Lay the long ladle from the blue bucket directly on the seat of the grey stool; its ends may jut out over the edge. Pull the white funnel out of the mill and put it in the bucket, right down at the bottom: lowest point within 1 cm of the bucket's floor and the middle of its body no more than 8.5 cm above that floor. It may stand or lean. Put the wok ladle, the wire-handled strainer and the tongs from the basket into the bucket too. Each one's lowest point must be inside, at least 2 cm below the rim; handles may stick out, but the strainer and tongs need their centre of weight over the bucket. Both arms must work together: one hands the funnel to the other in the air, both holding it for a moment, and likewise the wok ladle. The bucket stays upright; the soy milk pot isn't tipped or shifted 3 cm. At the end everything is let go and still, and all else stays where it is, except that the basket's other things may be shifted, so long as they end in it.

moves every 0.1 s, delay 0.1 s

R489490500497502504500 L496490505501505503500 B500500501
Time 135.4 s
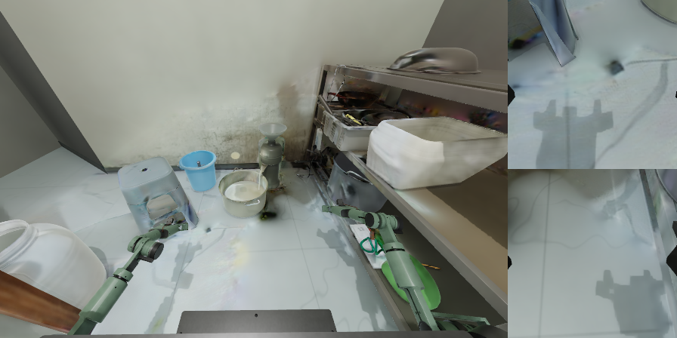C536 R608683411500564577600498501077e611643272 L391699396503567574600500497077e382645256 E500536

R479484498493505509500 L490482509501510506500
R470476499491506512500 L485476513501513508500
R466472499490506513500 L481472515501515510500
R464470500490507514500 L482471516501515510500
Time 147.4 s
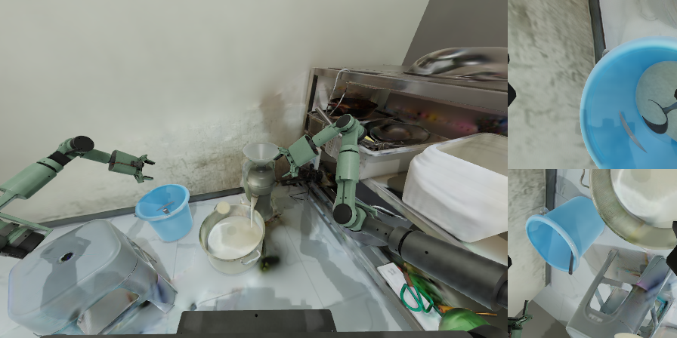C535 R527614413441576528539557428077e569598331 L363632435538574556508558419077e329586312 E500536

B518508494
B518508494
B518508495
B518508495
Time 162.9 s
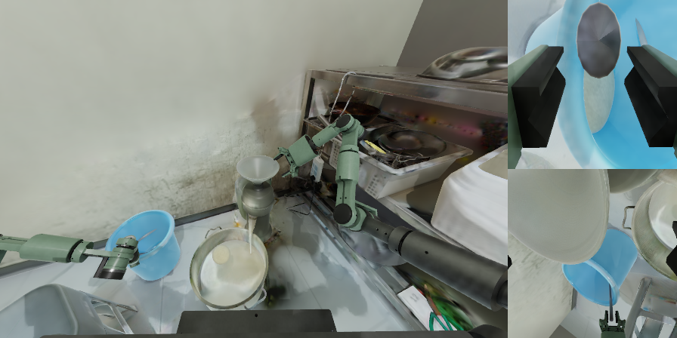C535 R528615412441576528539557428077e570599330 L359690348450581531459447574032e331594305 E500536

L495508503
L495508503
L495507503
L495507503
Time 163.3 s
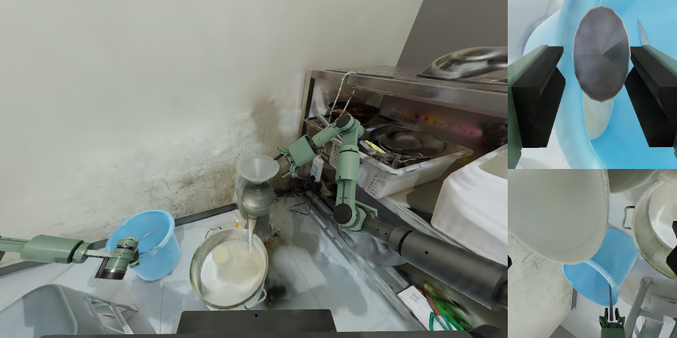C535 R528615412441576528539557428077e570599330 L357693349450581531459447574032e330594304 E500536

L495508503
L498505502500500500467e500496504
L500501500500500500467e501496504
L500499500500500500478
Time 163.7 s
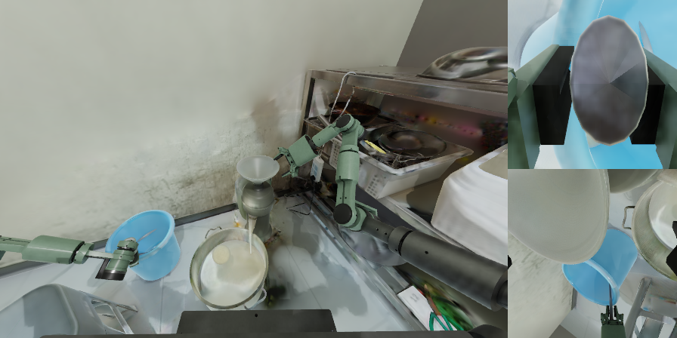C535 R528615412441576528539557428077e570599330 L355695350450581531460447574016e330593305 E500536

L500500500500500500485
L500500500500500500485
L500500500500500500485
L504484502500498500490
L508468504500497501490
L512457507501496502490
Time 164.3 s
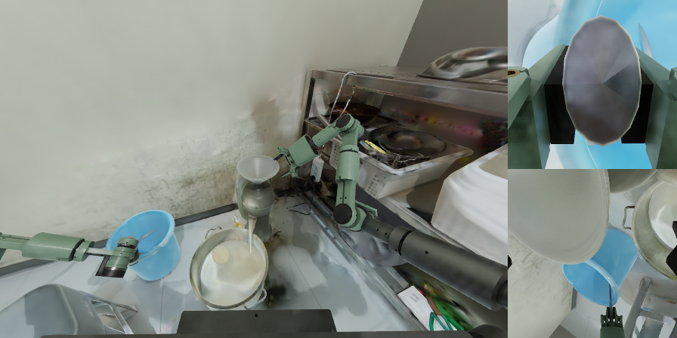C535 R528615412441576528539557428077e570599330 L357689350449581529458447574015e331592307 E500536

L514451508501495502490
L515449509500495501490
L515449508500494502490
L515448508501494502490
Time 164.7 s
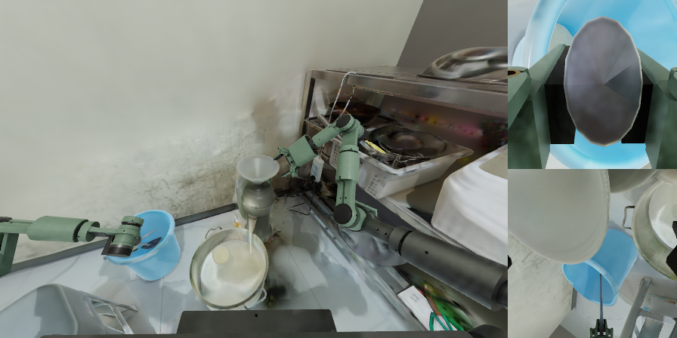C535 R528615412441576528539557428077e570599330 L362668353444579525454445570015e336587315 E500536

L515448508501495502490
L516449506500494502490
L516449504501494502490
L518450495502493504490
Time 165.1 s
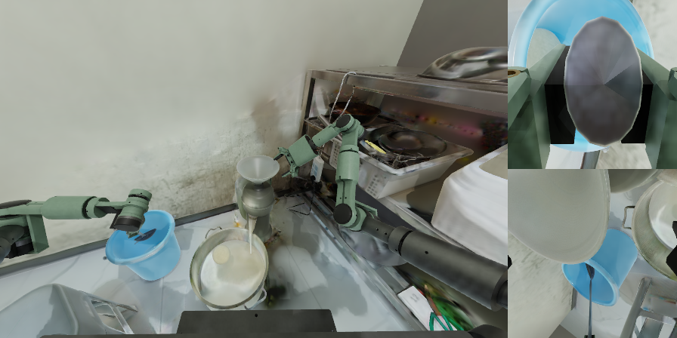C535 R528615412441576528539557428077e570599330 L369645355439577520450443565015e346584325 E500536

L518451488503490505490
L519455480504490506490
L520459474505489507490
L521461470504489508490e544485525
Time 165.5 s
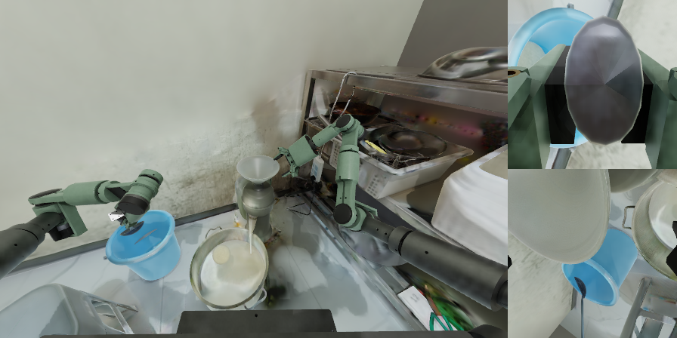C535 R528615412441576528539557428077e570599330 L376625347429569514445434551015e360583334 E500536

L513479482502495505490e523477518
L502492498
hold
hold
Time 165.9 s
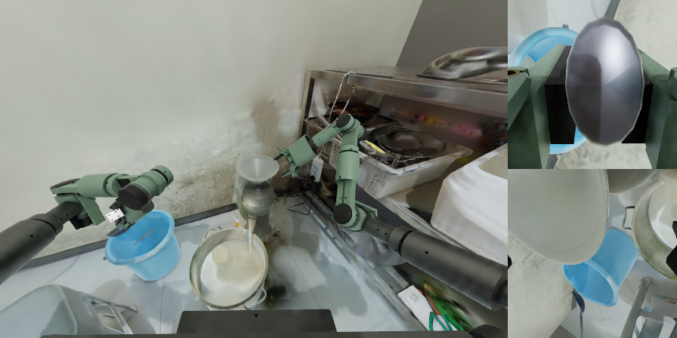C535 R528615412441576528539557428077e570599330 L379620343426566512446431547015e368580339 E500536

hold
L499502504502499500490
L499504508504499500490
L498504509504499500490e494480504
L498503507503499500490e494474505
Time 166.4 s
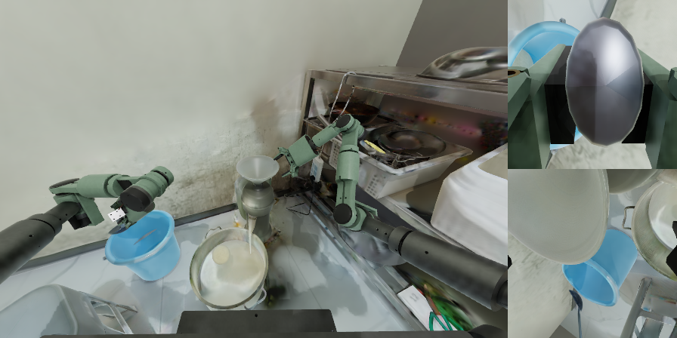C535 R528615412441576528539557428077e570599330 L379622345426566513445429544015e367578339 E500536

L498501507504499500490
L499502506504499500490
L499503506503499500490e497482503
L498503506502499500490e497477504
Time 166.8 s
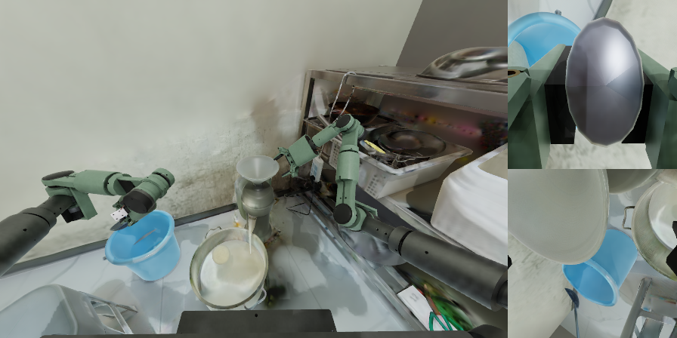C535 R528615412441576528539557428077e570599330 L379623348426565516444427540015e365572340 E500536

L498501506503499500490
L499501505
L499501504502499500490
L499502504e500488502
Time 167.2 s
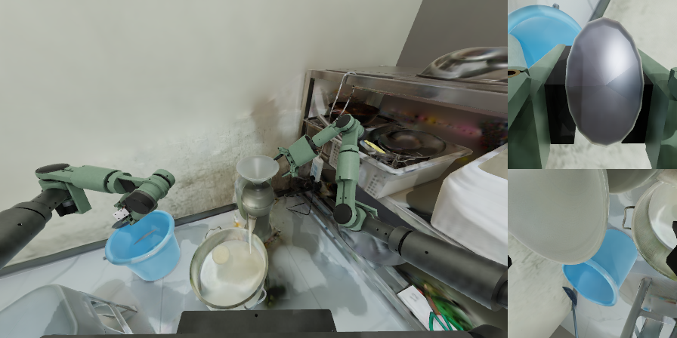C535 R528615412441576528539557428077e570599330 L378623350426565517444426537015e365567341 E500536

L499502504502500500490e500486502
L499500503
L500501503502499500490
L500501504
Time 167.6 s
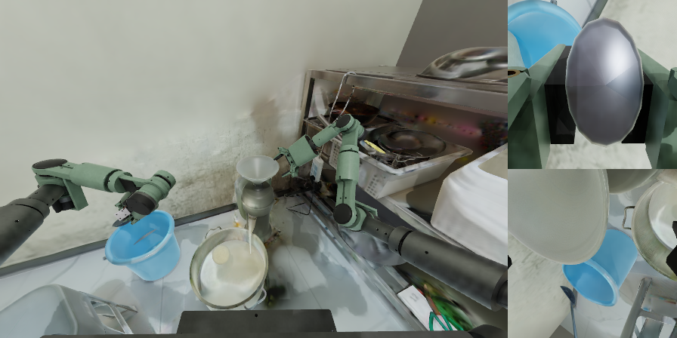C535 R528615412441576528539557428077e570599330 L378624351426564518444425534015e365565341 E500536

L499501504502500500490
L499502503
L499502503502499500490e500494501
L499501504e500493501
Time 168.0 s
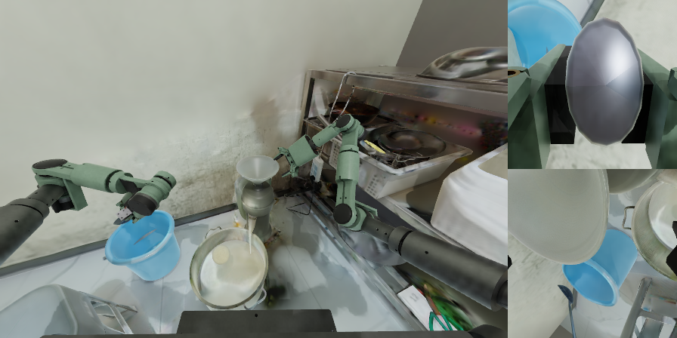C535 R528615412441576528539557428077e570599330 L377625352425564519443424532015e364564341 E500536

L499500504502500500490
L499501502
hold
hold
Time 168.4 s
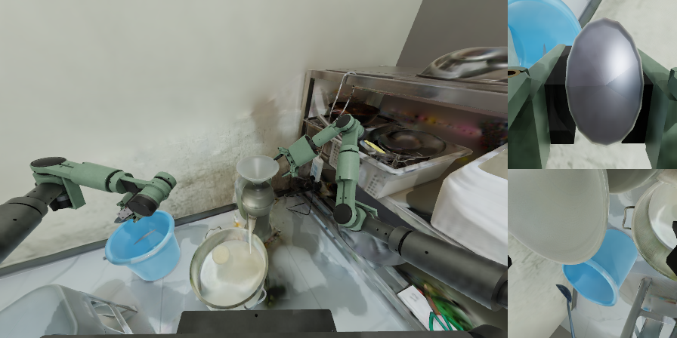C535 R528615412441576528539557428077e570599330 L377625354425564520443424531015e365563341 E500536

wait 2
L500501498499499501490e502500501
L498506491497496503490e507502502
L497510482494493506490e512503504
L496513474492490509490e519505506
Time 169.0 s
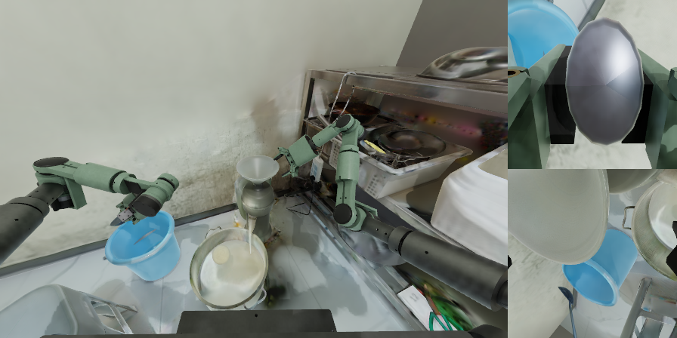C535 R528615412441576528539557428077e570599330 L376627350422561513445422531015e368564342 E500536

L495512466491488511490e523506506
L495509459490485514490e528507507
L497505456491483517490e532508507
L500499453492482520490e536509506
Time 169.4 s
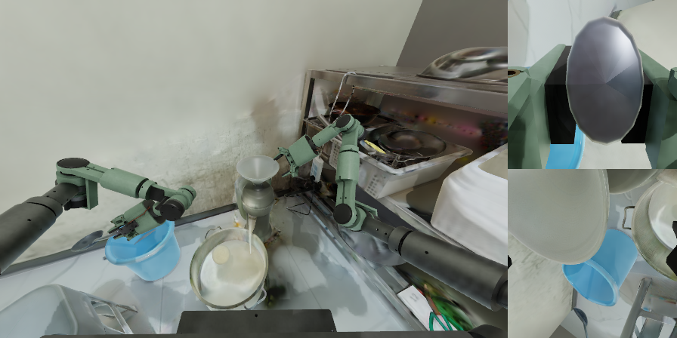C535 R528615412441576528539557428077e570599330 L374632333411543486455416530015e379567345 E500536

L504494452494481522490e538510504
L511490453497480523490e539510503
L517487455499481524490e539510501
L522487458501482524490e538510499
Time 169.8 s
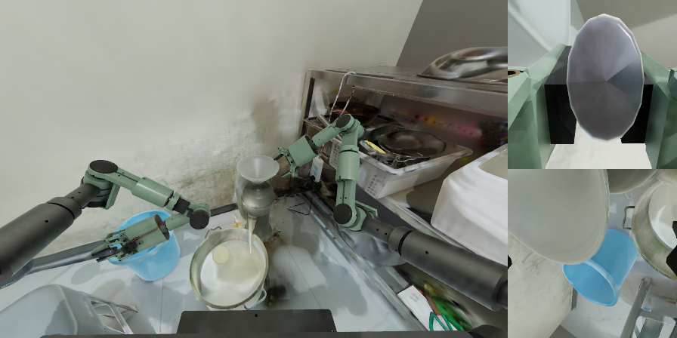C535 R528615412441576528539557428077e570599330 L378628312410510457479405524015e395571346 E500536

L527489463504483523490e535509498
L530492468505485521490e532508497
L531495473505487518490e530507496
L529498478506489516490e525506496
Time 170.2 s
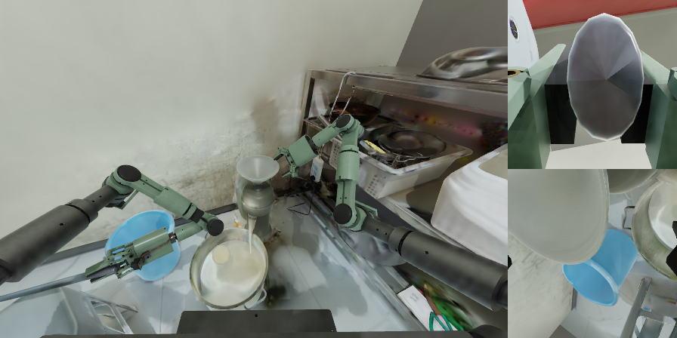C535 R528615412441576528539557428077e570599330 L390624298423486437506401515015e408575345 E500536

L525500483506491513490e520505496
L519501488504493509490e514503497
L511501494502496505490e508502498
L504500498e503501499
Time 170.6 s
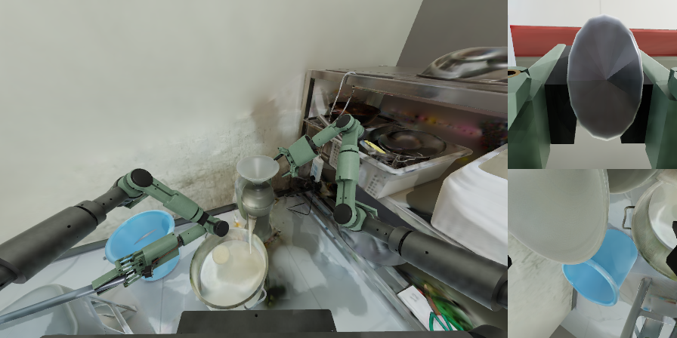C535 R528615412441576528539557428077e570599330 L398624293433480428518402510015e415576344 E500536

hold
hold
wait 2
L500506500501500499490
L500512500
